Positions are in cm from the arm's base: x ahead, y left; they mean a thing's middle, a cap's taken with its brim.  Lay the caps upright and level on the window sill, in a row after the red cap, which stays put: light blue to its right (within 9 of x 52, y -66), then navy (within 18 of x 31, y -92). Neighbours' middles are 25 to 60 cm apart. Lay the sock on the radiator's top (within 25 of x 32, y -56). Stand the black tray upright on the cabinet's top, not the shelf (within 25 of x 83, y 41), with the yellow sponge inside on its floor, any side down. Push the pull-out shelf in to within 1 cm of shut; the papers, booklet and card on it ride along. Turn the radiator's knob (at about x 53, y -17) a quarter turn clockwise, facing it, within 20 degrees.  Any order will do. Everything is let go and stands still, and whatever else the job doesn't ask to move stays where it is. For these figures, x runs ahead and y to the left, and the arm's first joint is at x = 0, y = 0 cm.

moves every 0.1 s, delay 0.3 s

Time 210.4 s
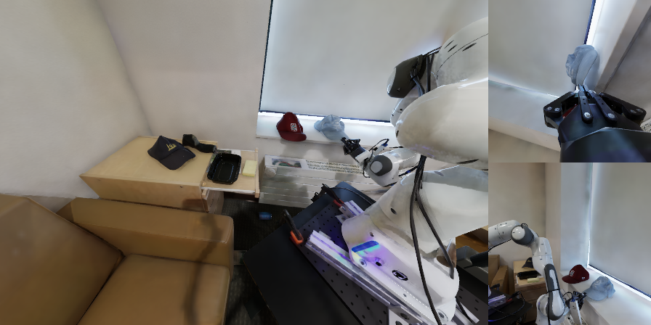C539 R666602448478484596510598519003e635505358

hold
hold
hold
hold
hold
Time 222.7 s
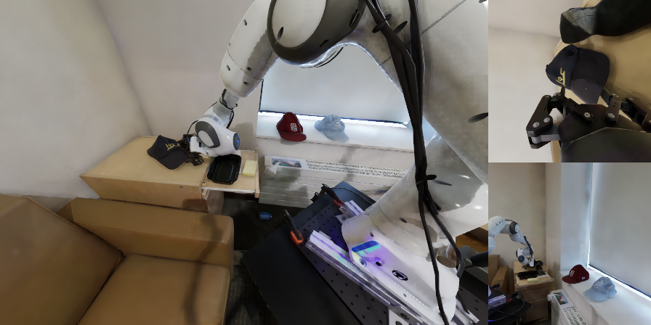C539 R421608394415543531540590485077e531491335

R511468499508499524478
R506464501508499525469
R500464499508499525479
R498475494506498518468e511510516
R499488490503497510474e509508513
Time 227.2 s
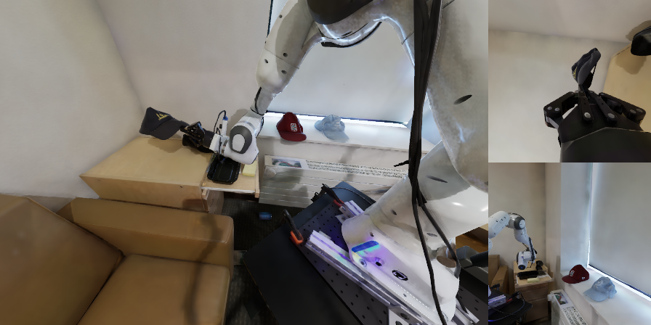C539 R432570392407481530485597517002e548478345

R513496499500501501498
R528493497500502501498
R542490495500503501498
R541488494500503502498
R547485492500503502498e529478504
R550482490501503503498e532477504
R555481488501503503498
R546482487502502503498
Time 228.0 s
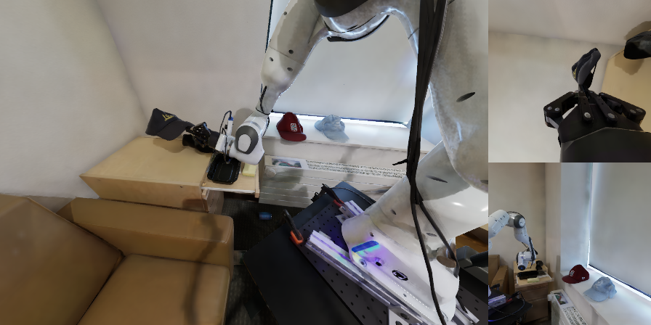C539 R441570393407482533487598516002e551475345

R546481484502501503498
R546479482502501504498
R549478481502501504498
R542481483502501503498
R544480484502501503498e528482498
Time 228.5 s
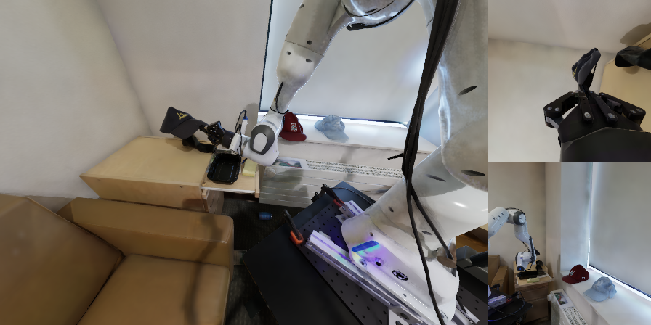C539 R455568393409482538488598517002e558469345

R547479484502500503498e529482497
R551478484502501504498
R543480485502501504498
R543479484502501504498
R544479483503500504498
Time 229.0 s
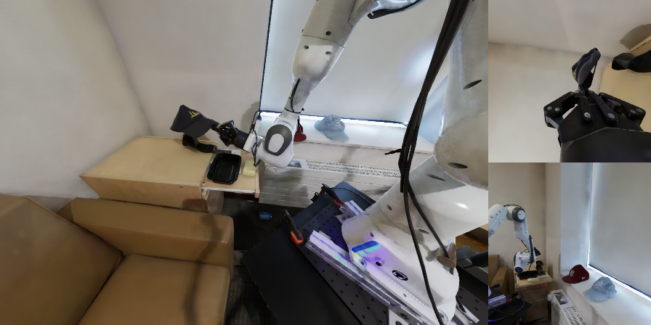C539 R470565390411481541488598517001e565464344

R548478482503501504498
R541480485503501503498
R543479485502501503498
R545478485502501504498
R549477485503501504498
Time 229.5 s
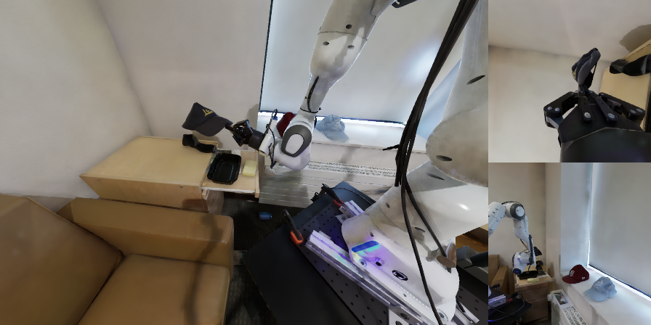C539 R487562388413480544487597519002e572459343

R541480487502501504498
R542480488502502504498
R543480487502502504498
R548480487503503504498
R539481488502502504498
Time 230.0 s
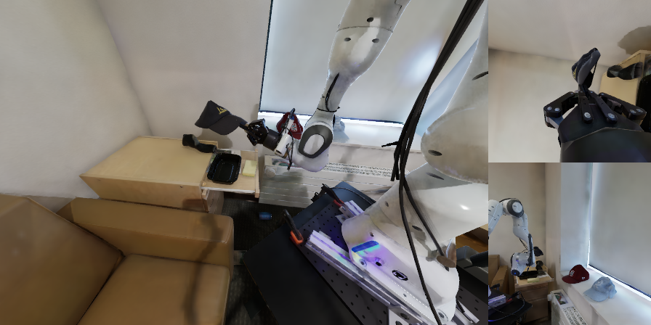C539 R500559387414480547488597520002e577456341

R541481489502503504498
R542481490502503504498
R547480490503504504498
R539482490503503504498
R540482491503504504498
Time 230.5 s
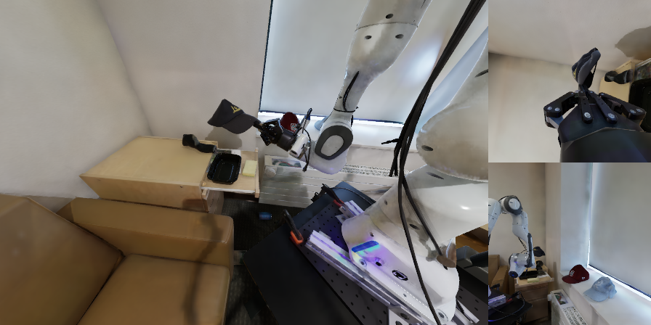C539 R516557386417479551488597520002e584453339

R541482491503504504498
R546482492503505504498
R538483492502504504498
R539483494502505504498
R540483494502505504498
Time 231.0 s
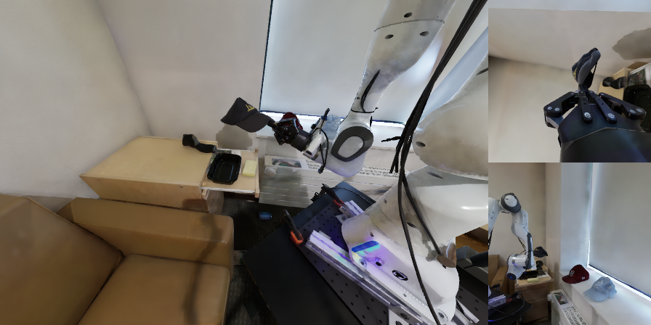C539 R531555387420478556489597522001e590451338

R545483495503505504498
R537484494503504504498
R539485495502505504498
R540485496502506504498
R544485497502507504498
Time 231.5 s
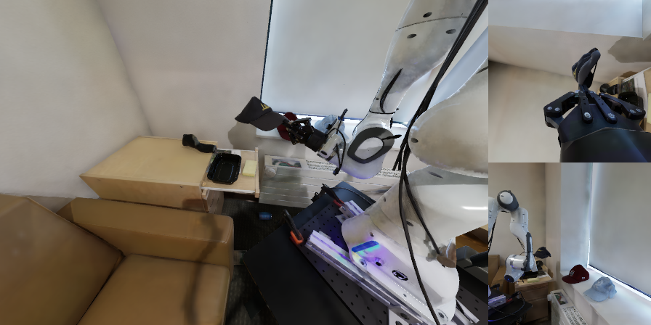C539 R547554388425478562491597523001e597450337

R536485496502505504498
R537485497502505505498
R539485498502506505498
R544486500502507505498
R536487500502505505498
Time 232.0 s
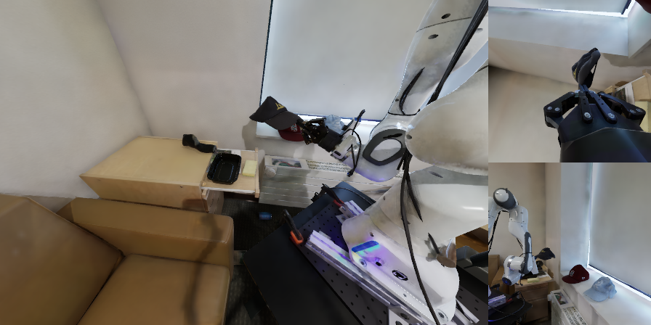C539 R560554390430479568494597524001e602450336

R538487501502505505498
R539488503502505505498
R544489504502506505498
R536490503502504506498
R538491502501504506498
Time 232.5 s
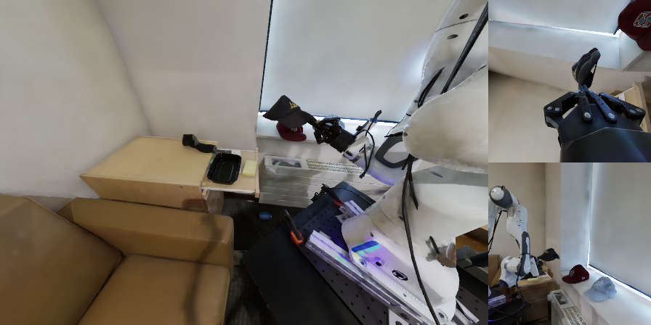C539 R576553392438479576498597526001e608450334

R540492503501504506498e522505498
R545493504501505506498
R537494502501504505498
R539496502501504505498
R539497502501504505498
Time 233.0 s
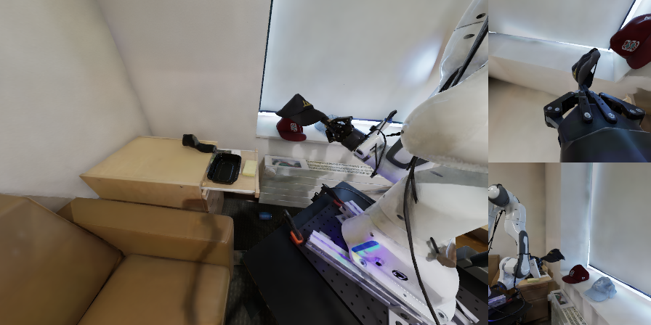C539 R589552395445478581500597526001e612450332

R544498504501505505498
R536498502501503505498
R538499503502504505498
R540499505502504505498
R546500506502505505498
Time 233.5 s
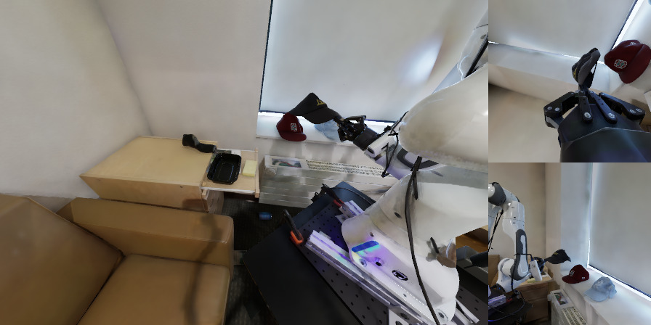C539 R606551398454478586502596526001e616450331

R539500505502504505498
R540500506502505505498
R542501507502505505498
R546501508502506505498
R538501506502504505498
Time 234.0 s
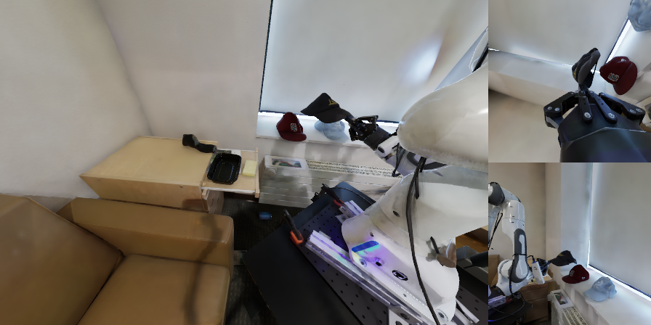C539 R620551401460478589505596526001e620452331

R539502506502504505498
R541503506502504505498
R546503508502504505498
R538503505502503505498
R539504506502503505498
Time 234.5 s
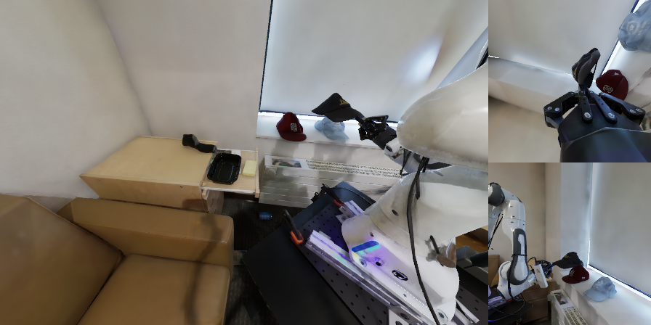C539 R635551405468477592507596526001e623454332

R541505507502503505498
R546506509502504505498
R537506507502502505498
R538507507501502504498
R540508508501502504498
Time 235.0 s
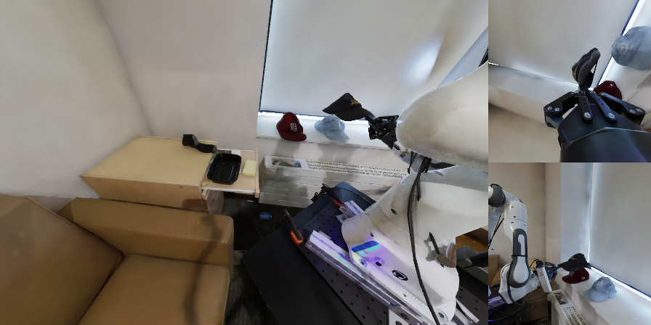C539 R649551408474477594508596526001e626456333

R545509510501503504498
R537510508501502504498
R538512509501501504498
R540513510500501504498
R546513512500502504498
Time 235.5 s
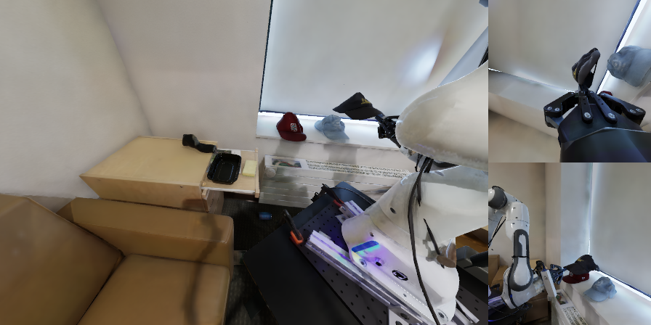C539 R663551411480476595509596527001e630460335

R537513510500501504498
R538513511500501504498
R540515512501502504498
R545515514501503504498
R536515511501501504498
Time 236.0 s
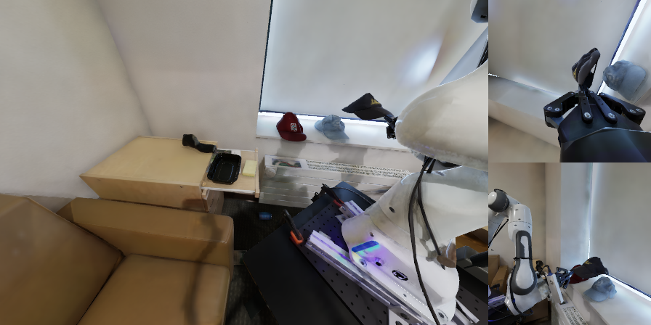C539 R679552415484476596511596526001e634465337

R537517511501501504498
R540520512501501504498
R545522513501502504498
R535520511501501504498
R536523511501500504498
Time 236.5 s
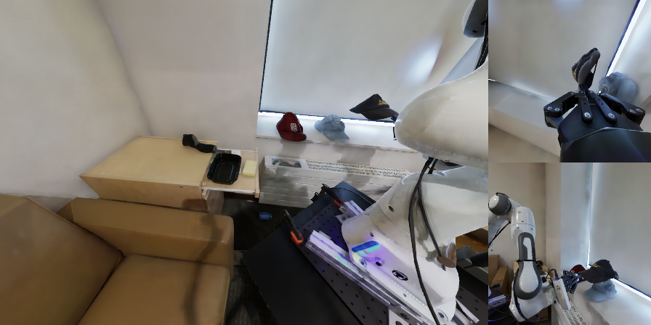C539 R693553420489476596512596526001e638470339

R537526512501500504498
R543529514501501504499
R534526511501500504498
R534529511501500504499
R536532511502500504499
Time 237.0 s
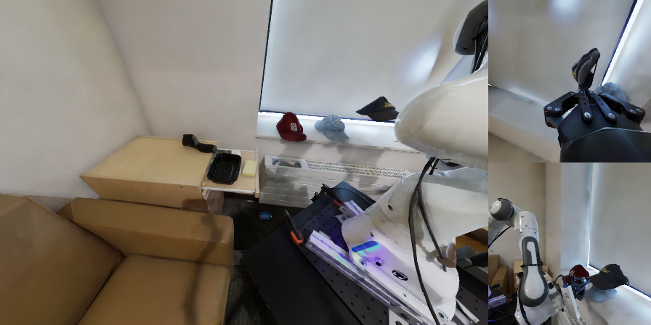C539 R707557424493476597513596525001e643478341

R541535513502500504498
R532531510502499504498
R531536510502499504499
R532539511502500504499
R530539511502500504499
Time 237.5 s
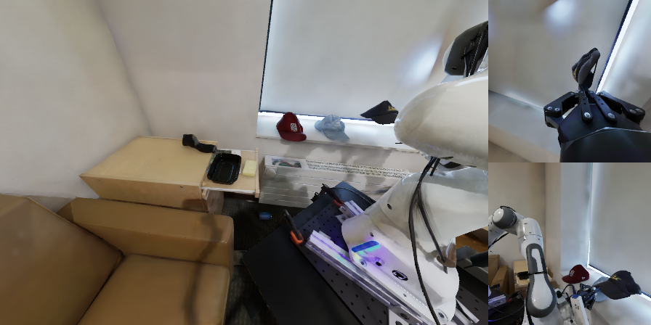C539 R719564429495476597513596524001e648488342

R528544512502499504499
R525549511502499504499
R519541508503499503499
R513542506503499503499
R508540505503499504499
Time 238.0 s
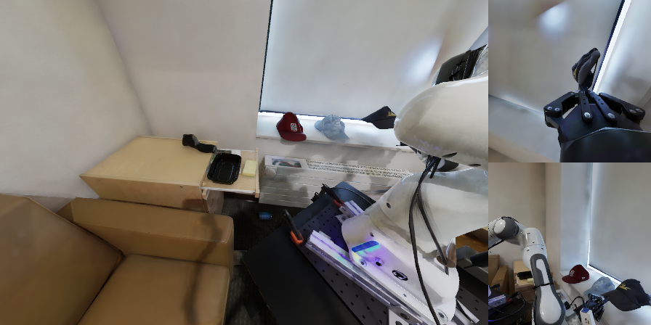C539 R728572433496477597513596523001e652500343

R506539504503499504499
R505531501503499504499
R505528499503499504499
R505525498502499504499
R505524497502500504499
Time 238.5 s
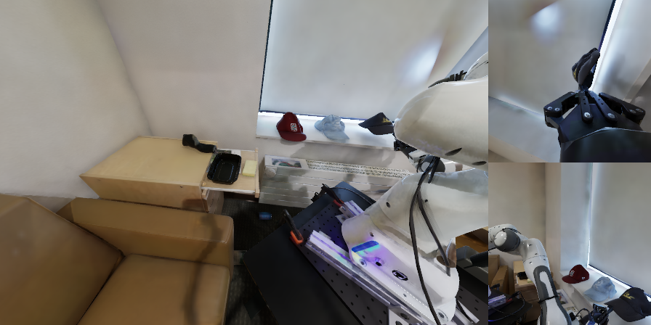C539 R730583437496477597514596523001e654513343

R504523497502500504499
R503522496503500504499
R503522496503500504499
R503522496503500504499
R504521495503500504499
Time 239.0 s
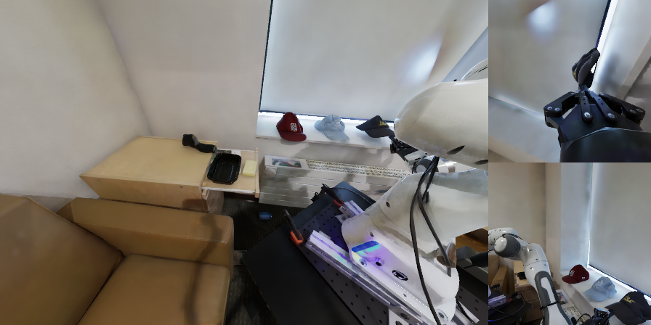C539 R730589439495477597514596523001e655519342

R504518494503500504499
R504515493502500504499
R504513493502500504499
R504511493502500504499
R504511492502500504499
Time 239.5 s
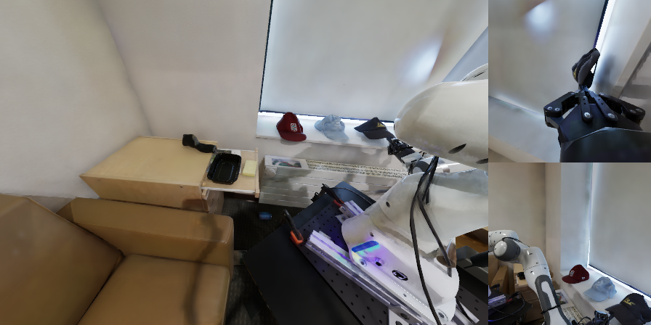C539 R730592440495477597514596524001e655523342

R503512492502500504499
R502511492502500503499
R501509494
R499505497
R497502499
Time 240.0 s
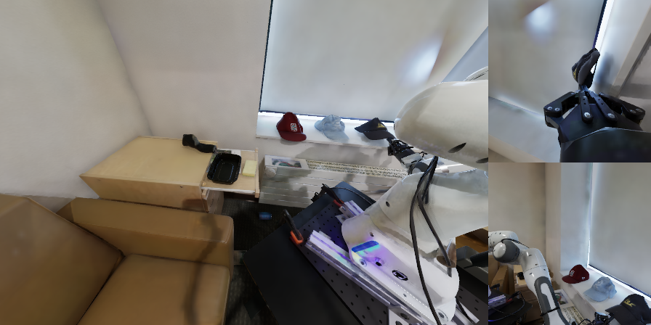C539 R731594439497475597511596525001e656525341

R496499501
R496498501
R496498501
R496498500
R497499500
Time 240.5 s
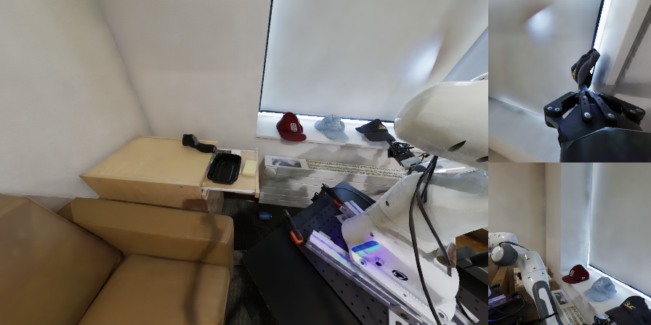C539 R732595438497474597510596526001e657527339

R498499500
hold
hold
hold
R499499499500500500540
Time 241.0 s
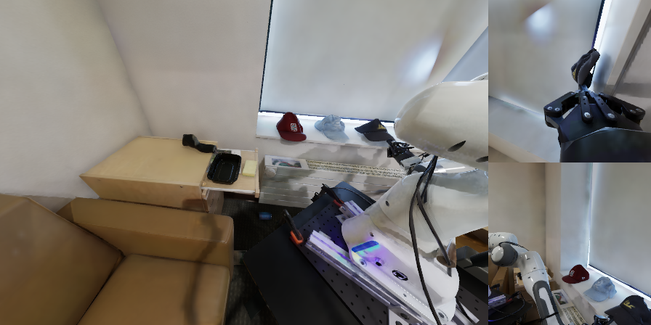C539 R731595438496474597510596526001e657527339

R499499499500500500540
R500499499499500500540
R500500499499501500540
R500500500499501500540
R499500500499501501540
R499500500499501501540
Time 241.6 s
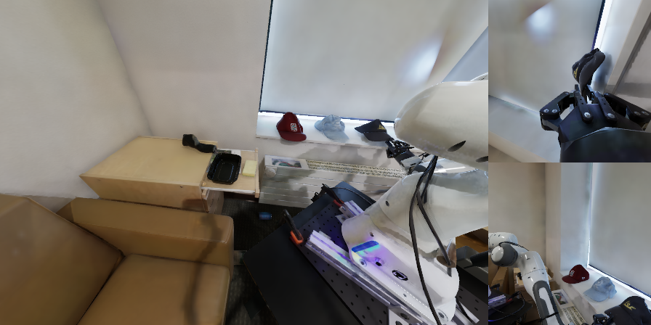C539 R731595438496474597511596526029e657527339

R500500500500501501538
R500499500500501500530
R501499500500501500521
R501500500500501500512
hold
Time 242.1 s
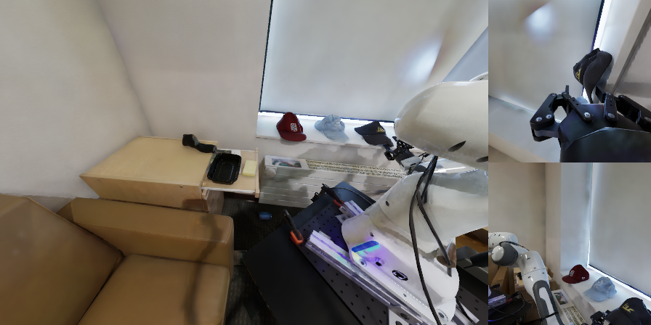C539 R731595438496475597510596526069e656527339

hold
hold
hold
hold
hold
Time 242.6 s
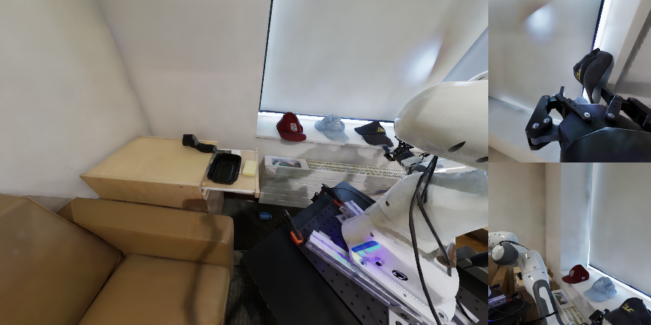C539 R731595438496475597510596525085e656526340

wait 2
R500496486
R499491472499500500500
R498487462
R489472456497500499500
R480460456494499499500
R467446462491499499500
R456435469489500499500
R444433473488501499500
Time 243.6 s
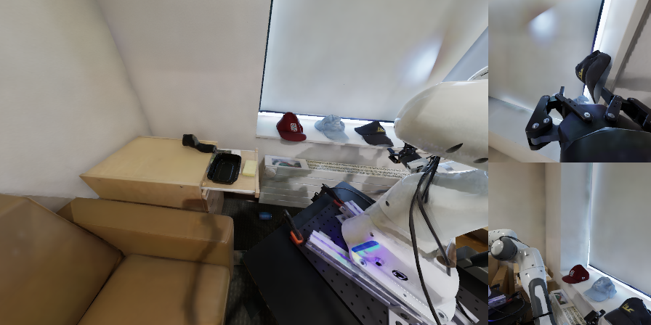C539 R731591428497476597510597524085e656515340

R451450481491501500500
R448456478490502501500
R451468477491503501500
R452472476491504500500
R453473477491504499500
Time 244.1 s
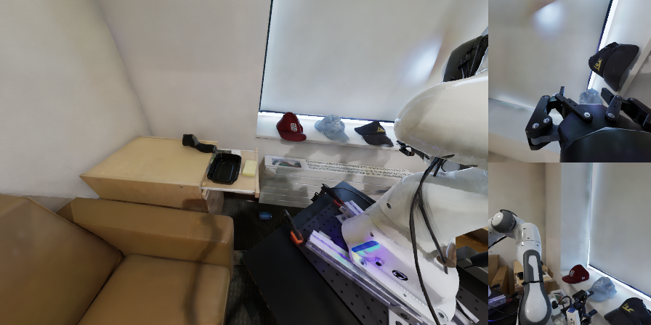C539 R720572420496485599511598515085e649489341

R465478482493503499500
R466477483493503499500
R466477482493503499500
R462475481493503498500
R470478484494502498500
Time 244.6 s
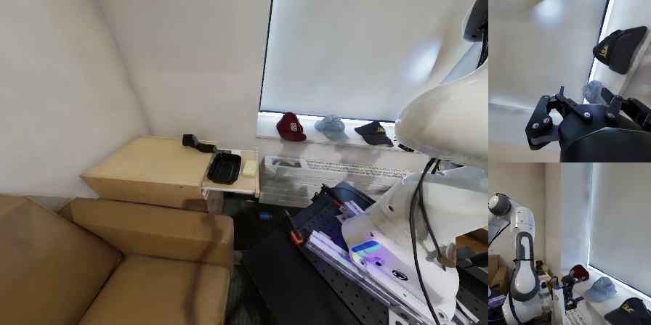C539 R703563414501494600509599506085e636467338

R469475484494502498500
R468474484494502498500
R465471482494502498500
R472474485495502497500
R471472485495502497500
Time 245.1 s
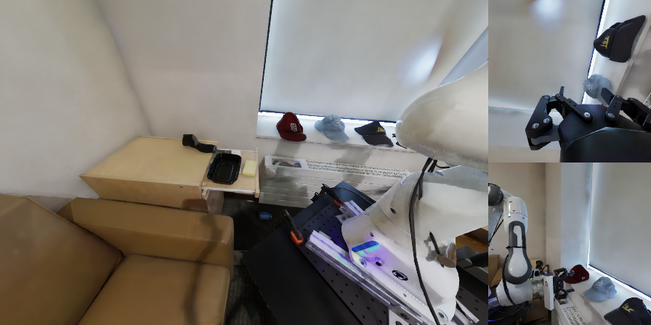C539 R690558409505501600508600499085e626454329

R470470484495502497500
R468469483495502497500
R474471485496502497500
R478471486497502497500
R483473487498502497500
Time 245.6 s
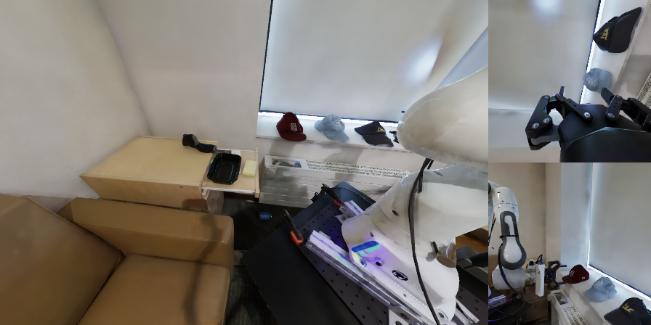C539 R678553404507508599508599492085e618444317

R487475489498502497500
R490477491498501497500
R494479493499501496500
R497481495499501496500
R499483496499501496500
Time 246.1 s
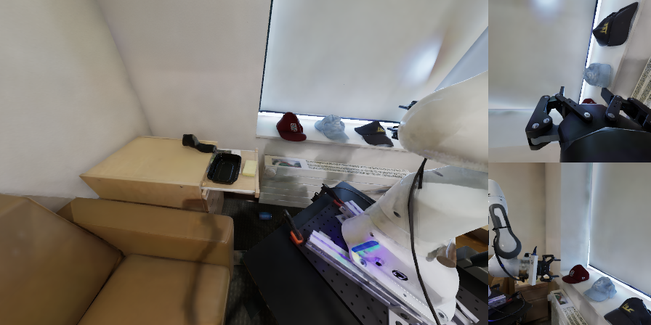C539 R667547399510513599507599487085e609437299

R501484498499501496500
R502484499499501496500
R503484499499501496500
R505485500500501497500
R508486501500501497500
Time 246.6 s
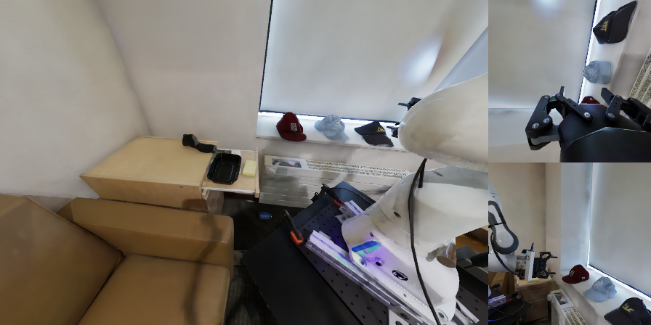C539 R662544397510514598507599485085e606436290

R510488502500501497500
R512490502500501496500
R512490503500501496500
R513491503500501496500
R513491503500501497500
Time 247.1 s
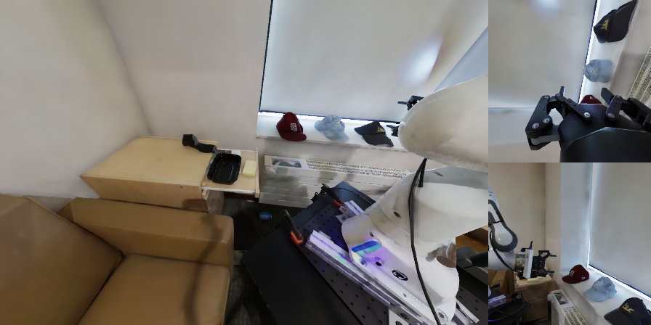C539 R660543396510515598507599485085e605435286

R511493503
R509496502
R505499501
R503501500
R501502499
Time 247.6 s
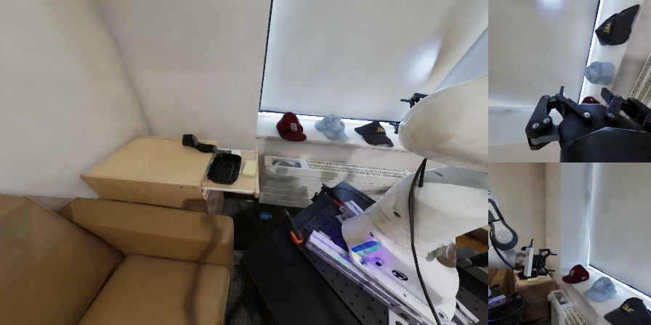C539 R663541397511514598509598485085e604435285

R500503499
R500503499
R500503499
R500503499
R500503499
R500502499
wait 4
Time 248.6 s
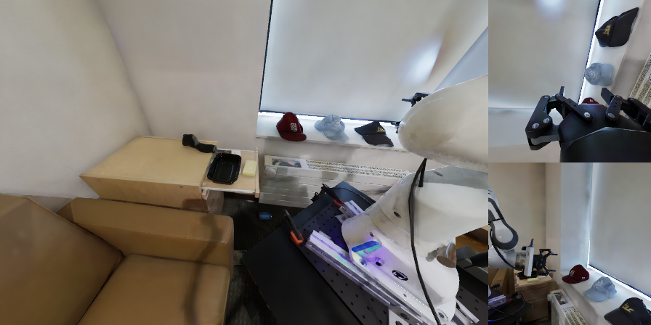C539 R664541397512515598510598484085e604435286

hold
R498500502e500500501
R494501506499496497500e501500504
R487503512497492494500e502500507
R479505520495487489500e503500513
R472507528494482484500e504500519
R463511536492477480500e505501526
R456516541490473475500e505502532
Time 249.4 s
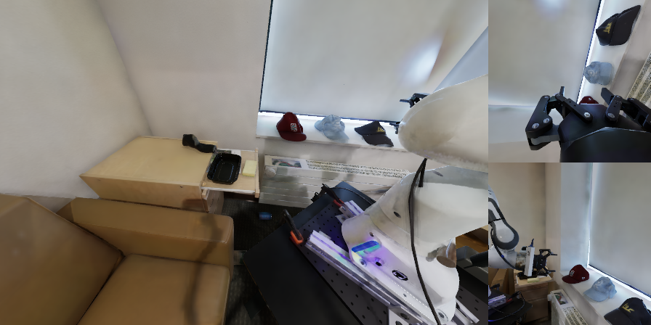C539 R661541398507516598515597483085e604435287

R450521544489469471500e503502537
R444525545489464467500e502504542
R440528545491460464500e500505546
R436532544492456460500e497507549
R433535543495453458500e494509551
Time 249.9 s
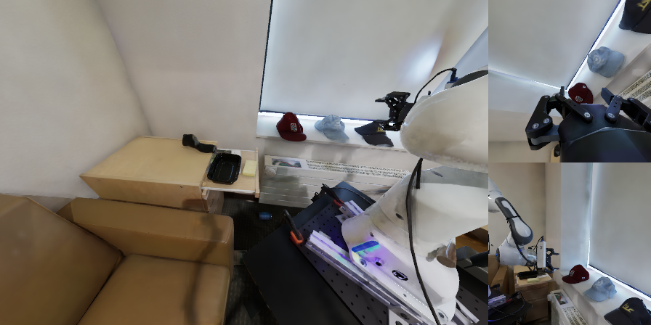C539 R646545408483526595544588484085e605436293

R430537541497449455500e489511553
R428538540501445454500e483513554
R425539539504441453500e476515555
R424538539507438453500e470518555
R424538538510435453500e465520553
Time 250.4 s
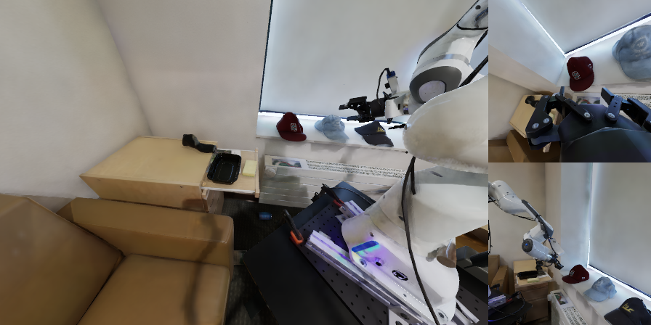C539 R619555421450550571581555519085e603438308

R423537538513432454500e460523550
R419535539516430456500e455525547
R413533540518427459500e450528543
R408530540520426461500e446530538
R402527539521424464500e443532533
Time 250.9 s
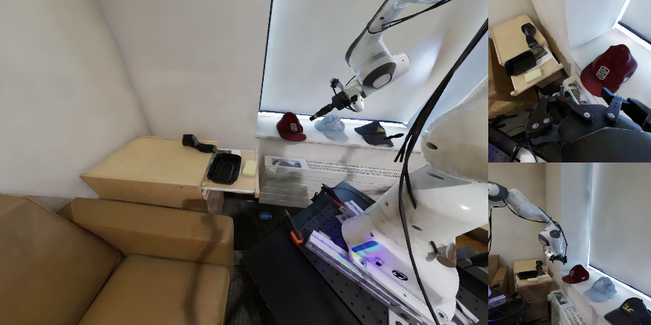C539 R586569432447580526546501589085e591444325

R395524537522424466500e441533527
R388521533522424468500e440535521
R382518529522424471500e439536514
R376515522522425473500e439537509
R372512515521426475500e441537503
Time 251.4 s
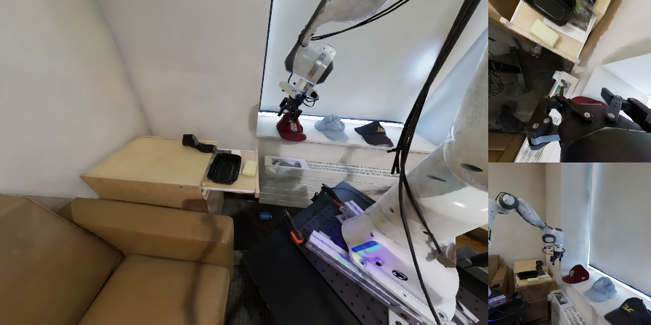C539 R549578441474596508447479582085e572453335

R369511506521429477500e443537499
R368509498520432479500e446537494
R370508490520435481500e449536491
R374506482519438483500e453535488
R380505476518442484500e458534486
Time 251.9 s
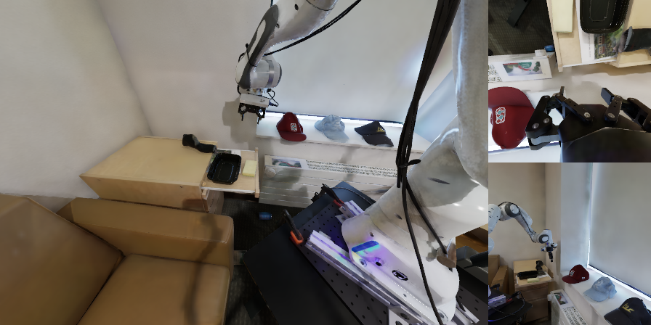C539 R507583442494598517401493509085e554463335

R388504471517447486500e462532485
R397503468515453488500e466529485
R408502468514458490500e471527485
R420501469512464492500e476524486
R432499473511470494500e480520488
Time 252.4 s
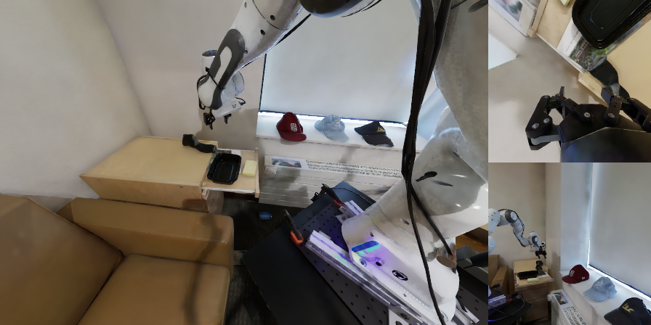C539 R464586431496594535422519440085e538473330

R446498479509476496500e485516491
R460497486506483498500e489512494
R474496493504489499500e493508497
R482496498503494500500
R485495499502496501500
